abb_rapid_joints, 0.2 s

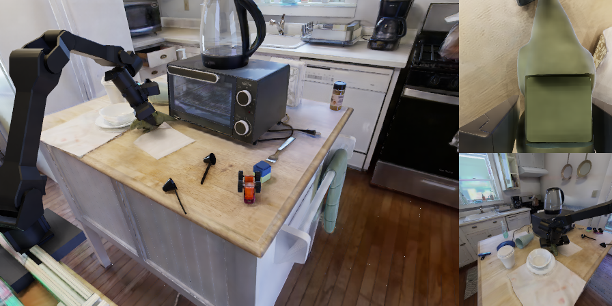R joints 20 128 105 -53 17 51, 477 120 30, 32 -20 -93, -54 -84 0, 38. Camera -83 -542 419, 71 44 -55, 51 -86 -2
MoveAbsJ [20.1,128.5,105.4,-52.9,17.4,50.5], vmax, fine, tool0;
g_MoveTo 38.3;

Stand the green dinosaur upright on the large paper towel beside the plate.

g_MoveTo 29.1;
